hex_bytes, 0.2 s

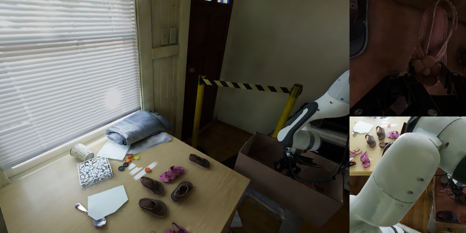R 650 797 656, -11 95 -29, -92 1 40, 38. Camera 754, 2 52 85, 100 -3 0

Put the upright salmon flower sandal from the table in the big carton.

7E9807883804805807FEB
